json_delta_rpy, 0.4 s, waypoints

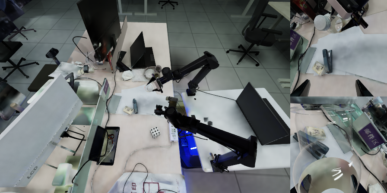R 397 -258 158, 89 27 -36, 45 -66 60, 54. L 339 -29 249, 30 -82 -50, -89 -4 -46, 61. Camera 469 355 945, -4 -56 -83, -100 6 0

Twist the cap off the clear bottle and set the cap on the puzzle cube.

{"right": {"position": {"x": -17.8, "y": 23.6, "z": -1.0}, "rotation": {"roll": -5.7, "pitch": 2.3, "yaw": 5.3}, "grip": 0.15}, "left": {"position": {"x": 4.7, "y": -33.8, "z": 4.9}, "rotation": {"roll": 5.2, "pitch": 0.7, "yaw": -9.7}, "grip": 0.68}}
